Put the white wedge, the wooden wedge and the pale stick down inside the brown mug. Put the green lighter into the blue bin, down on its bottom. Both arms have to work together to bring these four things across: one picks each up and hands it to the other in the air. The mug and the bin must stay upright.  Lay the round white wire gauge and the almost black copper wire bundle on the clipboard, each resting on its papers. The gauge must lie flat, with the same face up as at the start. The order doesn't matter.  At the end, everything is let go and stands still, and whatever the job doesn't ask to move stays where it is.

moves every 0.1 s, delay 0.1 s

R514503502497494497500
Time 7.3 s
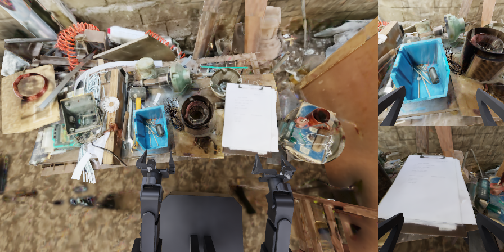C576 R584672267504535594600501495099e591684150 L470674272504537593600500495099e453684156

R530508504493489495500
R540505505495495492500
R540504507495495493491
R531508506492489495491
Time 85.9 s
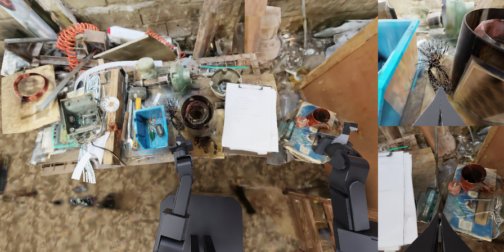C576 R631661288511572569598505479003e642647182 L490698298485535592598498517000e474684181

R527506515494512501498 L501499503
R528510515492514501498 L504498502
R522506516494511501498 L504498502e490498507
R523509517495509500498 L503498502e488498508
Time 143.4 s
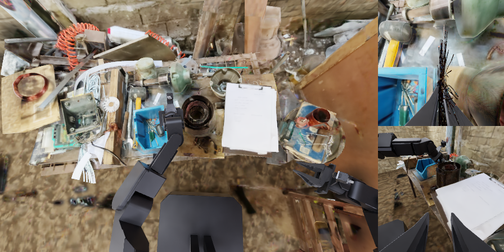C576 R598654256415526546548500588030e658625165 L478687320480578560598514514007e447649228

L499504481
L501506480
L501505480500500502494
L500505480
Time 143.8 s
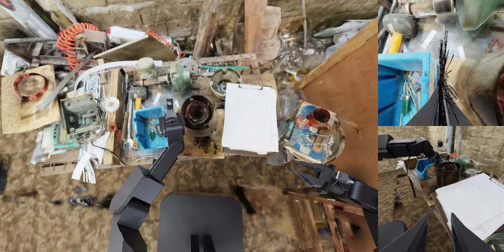C576 R598654256415526546548500588030e658625165 L479686313479577560598514516007e444652225

L501505480
L501505480
L500505480
L500505481
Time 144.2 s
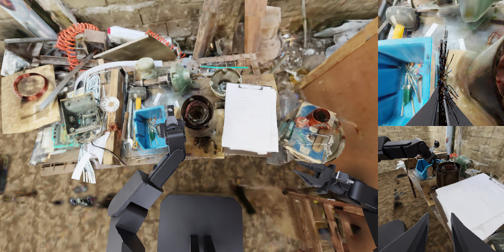C576 R598654256415526546548500588030e658625165 L480686307479577560598514517007e442654222

L499505482
L499505482
L499505483
L499506485
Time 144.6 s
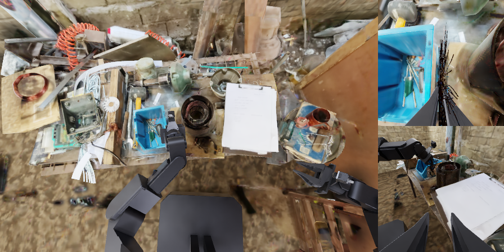C576 R598654256415526546548500588030e658625165 L481686301479577560598514516007e440656220

L498506487
L497505491
L497505491
L497505490
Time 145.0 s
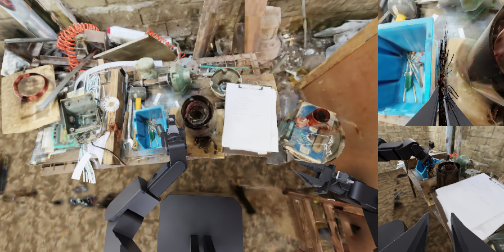C576 R598654256415526546548500588030e658625165 L481686298479577560598514516007e439657218

L497506488
L497507488
L497506492
L497506494e496497500
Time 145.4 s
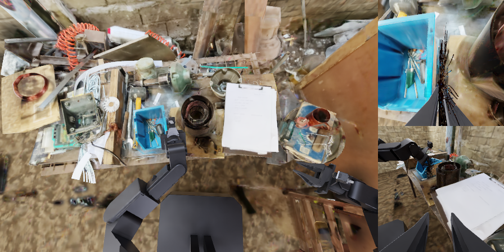C576 R598654256415526546548500588030e658625165 L481686295479577560598514516007e438657217

L497505496e496497501
L497504497
L497504498
L497503498
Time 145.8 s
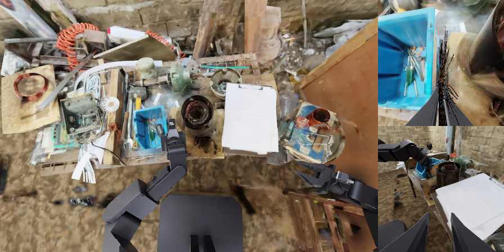C576 R598654256415526546548500588030e658625165 L481688294479577560598514516007e437657217

L497504498
L497503499
L498502499
L499502499
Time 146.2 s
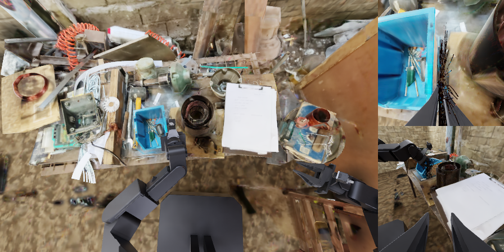C576 R598654256415526546548500588030e658625165 L481688294479577560598515515007e437656217

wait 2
L502489503500499499494
L504479506500499497494
L508458507502500497494
L511440505503500497494
L521438504505502494494
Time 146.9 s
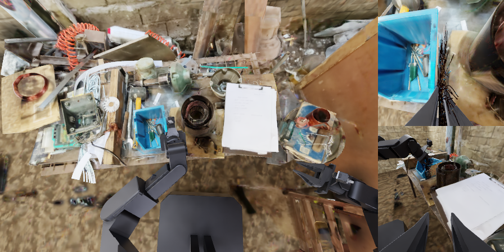C576 R598654256415526546548500588030e658625165 L481680293479580555597514517007e437652221

L527448500504503491494
L533467493501504487494e496457528
L530466496503507488494
L536479490499505481494
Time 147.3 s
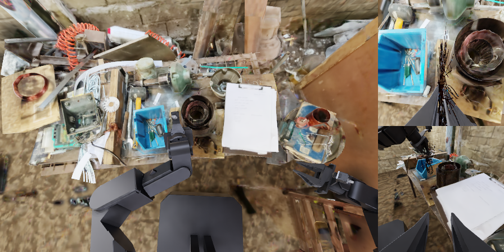C576 R598654256415526546548500588030e658625165 L491664292491582557599500514007e436639231

L537487487498504480494
L531492490498504486494e508502503
L529489492499503486494e508500504
L530483493500503485494
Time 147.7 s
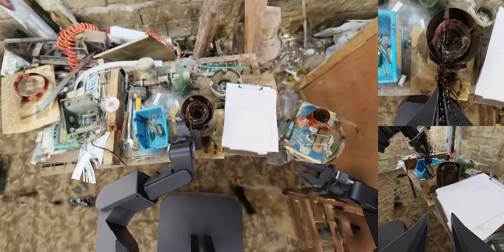C576 R598654256415526546548500588030e658625165 L503661287513584552597479510007e439642230

L523484496501502487494
L530490494500504486494
L534496492497504482494e518521493
L540494496497503479494e525526491
